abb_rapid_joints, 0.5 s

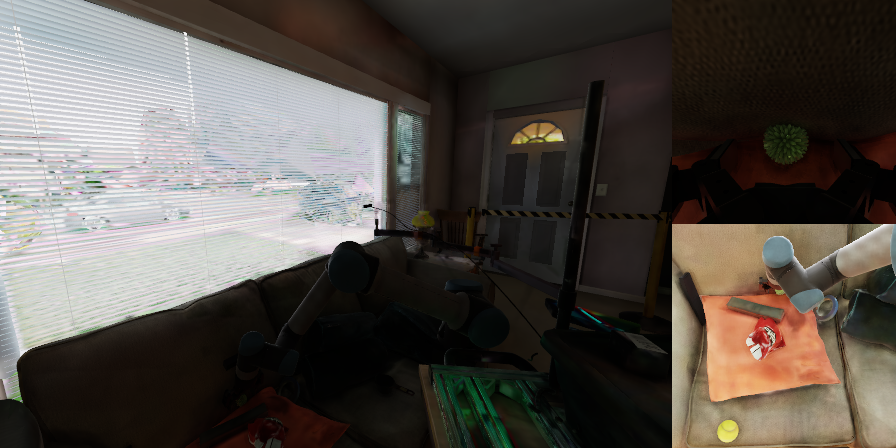R joints -143 -22 77 -161 -102 36, 573 538 119, 35 0 -94, 0 -100 0, 85. Camera -258 950 905, 65 -74 -17, -75 -66 -1
MoveAbsJ [-142.7,-22.1,77.0,-161.1,-102.3,35.5], vmax, fine, tool0;
g_MoveTo 84.8;

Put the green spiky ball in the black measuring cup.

MoveAbsJ [-142.9,-22.1,77.0,-161.0,-101.9,35.4], vmax, fine, tool0;
g_MoveTo 41.3;
